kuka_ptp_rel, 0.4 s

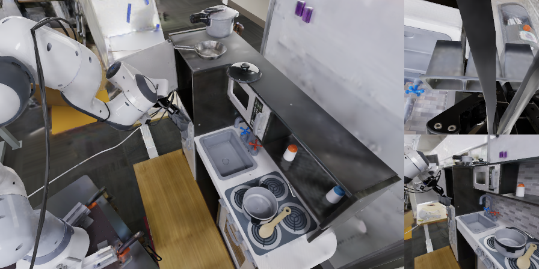R joints -6 10 14 -132 -68 168 80, 612 117 158, 57 -9 -82, 15 99 0, 7. Camera 189 -473 816, 46 47 -75, 71 -70 0

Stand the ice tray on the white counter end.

PTP_REL {A1 -4.31, A2 -3.87, A3 -5.94, A4 -4.91, A5 1.52, A6 -1.81, A7 1.28}
GRIP(0.0)
